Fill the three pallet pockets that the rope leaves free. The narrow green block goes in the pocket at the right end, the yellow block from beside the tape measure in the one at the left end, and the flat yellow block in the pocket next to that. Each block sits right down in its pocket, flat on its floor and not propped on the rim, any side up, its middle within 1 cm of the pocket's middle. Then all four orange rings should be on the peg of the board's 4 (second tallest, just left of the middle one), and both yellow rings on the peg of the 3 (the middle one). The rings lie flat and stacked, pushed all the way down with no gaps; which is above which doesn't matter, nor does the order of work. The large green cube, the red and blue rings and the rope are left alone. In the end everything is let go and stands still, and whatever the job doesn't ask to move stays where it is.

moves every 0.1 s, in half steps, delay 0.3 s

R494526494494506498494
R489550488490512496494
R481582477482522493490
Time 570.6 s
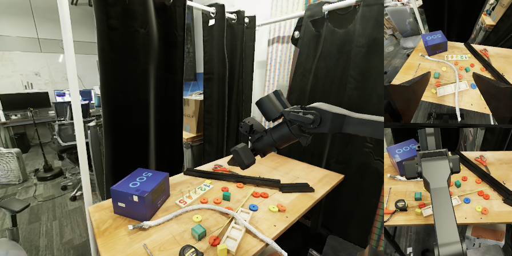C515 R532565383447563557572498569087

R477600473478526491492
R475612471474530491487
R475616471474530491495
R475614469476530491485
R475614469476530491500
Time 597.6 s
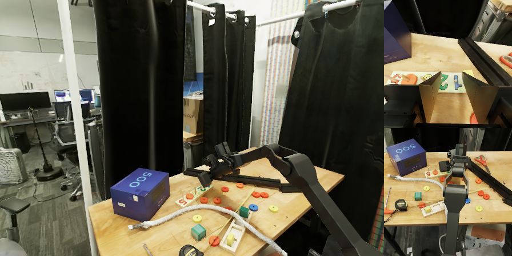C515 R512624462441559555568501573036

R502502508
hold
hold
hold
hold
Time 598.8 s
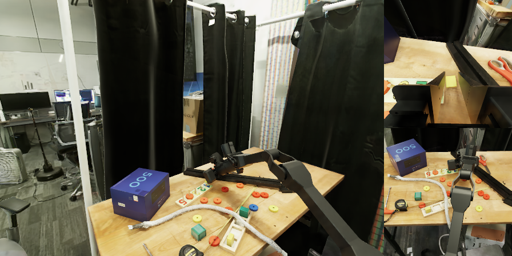C515 R516628470439556556568500574005

R500516500500498500507
R500516500
R500516500
R500506500
R500506500
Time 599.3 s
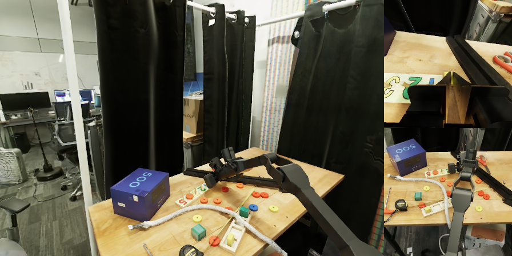C515 R516634471439556555567500575003

R508506498
R516504499
R520506499
R522504499
R520504499
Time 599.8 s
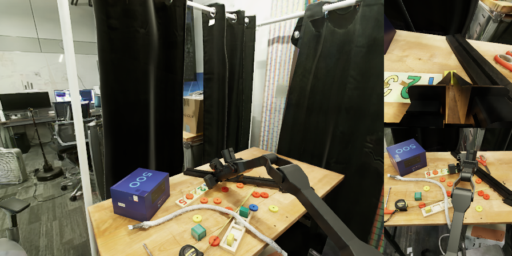C515 R517634471438556555567500575003

R522506499
R512506499
R506504500
R502490500498502498505
R498476498498500498505
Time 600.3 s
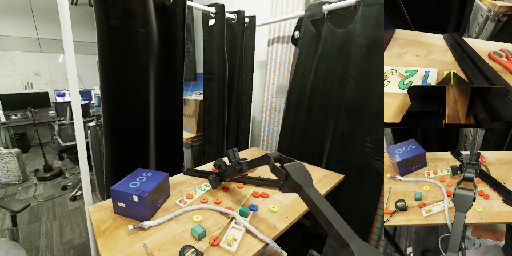C515 R521634471438556555567500575003

R496470500492500492532
R492466502489500488530
R494478502492502492517
R496496500
R502504500
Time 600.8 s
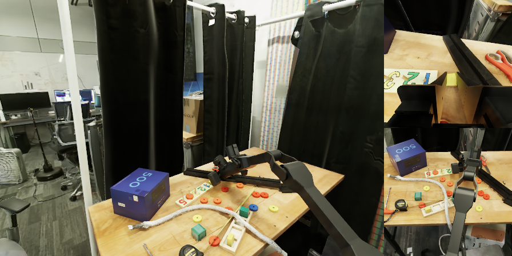C515 R521628471441562552567500575039

hold
hold
hold
hold
R502516502
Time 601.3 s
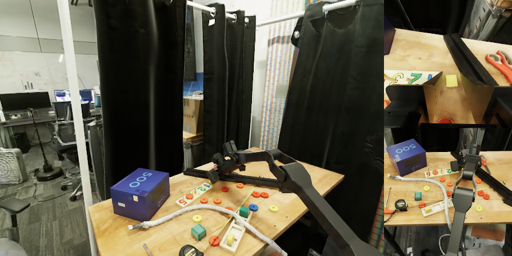C515 R520628471442563552567500574036

R502536500
R502538498
R502532498
R500518500
R500514500
R500510500
R500504500
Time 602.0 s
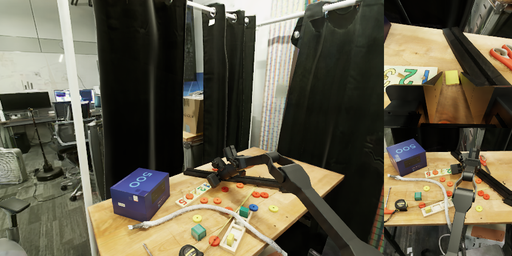C515 R521635471442563552567500574036

hold
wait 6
R500502498498500498482
R500500500498500498482
R500498500500500500492
R500498502502500500494
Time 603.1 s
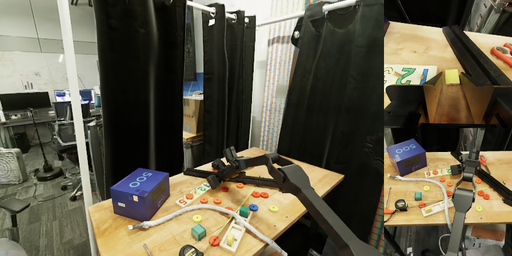C515 R521636471443563552567500574025

R500500500500500500494
R502502500498500500494
R500472500500500500504
R500444500
R503430480
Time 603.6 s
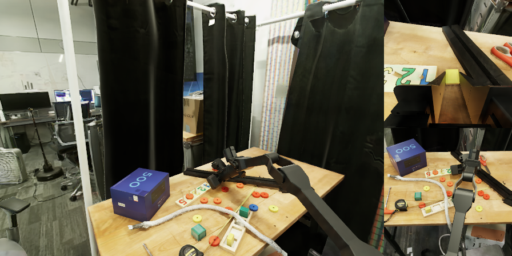C515 R521636471443564552567500574024

R504426460502498500500
R509462416500494500500
R513492384498492500500
R515506371500492500500
R513504370500492500500
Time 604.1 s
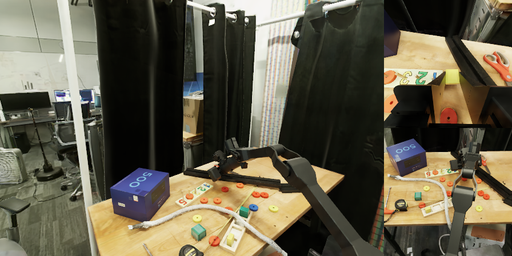C515 R522622463442564551566500575024

R515502371500494500500
R515504371500492500500
R515506371500492502500
R515504373500492502500
R515504371500494500500
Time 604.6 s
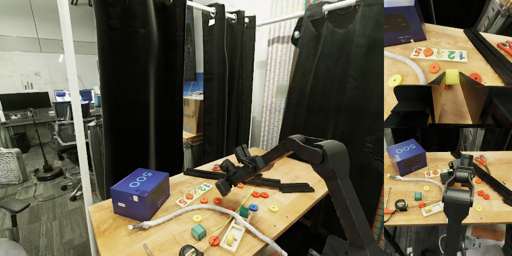C515 R526622430439564547561500579024

R513504370500492500500
R513506376500492500500
R515504383500494500500
R512512412
R508522442500498502500
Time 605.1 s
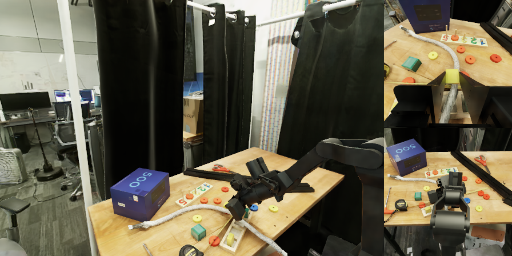C515 R530622398435563543555500583024

R503532474
R500538492
R498524500
R500508500
hold
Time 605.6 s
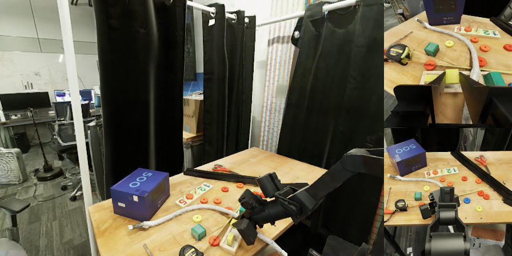C515 R532628384434563542554500584024

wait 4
R500508500500504500500
R502516500498510498500
R500518498498508498500
R502518500
R502510500500500500514
